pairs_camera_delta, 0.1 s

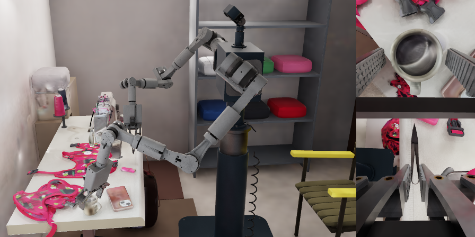R -227 126 1909, 5 99 -17, -100 3 -9, 12. L -338 322 1444, -32 80 51, 51 -30 80, 81. Base. Camera 846, 0 -94 -34

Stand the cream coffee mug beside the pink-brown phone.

R: position x=+0 y=+0 z=+0 rotation rx=+0.0 ry=-0.1 rz=+0.0 grip=-5 | L: position x=+0 y=+0 z=+0 rotation rx=-0.1 ry=+0.0 rz=+0.0 grip=-32 | base forward=+0 left=+0 turn_left=+0.0
